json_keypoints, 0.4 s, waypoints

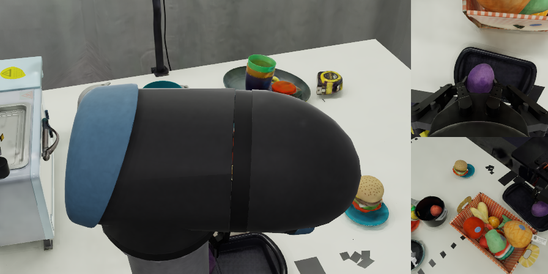R 277 37 68, 0 0 -100, 17 -99 0, 56. Camera -411 234 915, 76 -24 -61, -30 -95 0
{"arm": {"points": [276.5, 37.1, 188.3, 270.5, 74.5, 68.3, 283.1, -0.1, 68.3]}}

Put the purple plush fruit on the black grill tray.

{"arm": {"points": [276.6, 37.5, 168.7, 273.8, 55.1, 48.7, 279.7, 20.1, 48.7]}}
